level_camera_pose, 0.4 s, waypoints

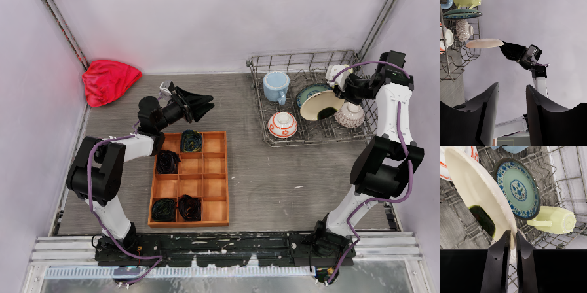R 374 742 621, -47 66 59, 32 -49 81, 4. L -52 718 573, 82 -5 58, -8 -100 3, 30. Camera 965, -2 87 49, 100 2 0
R594686405453566559532451581004 L487679393582495558492400503030

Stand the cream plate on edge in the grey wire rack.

R597689408457564564528443577000 L487679393581495558492400503030
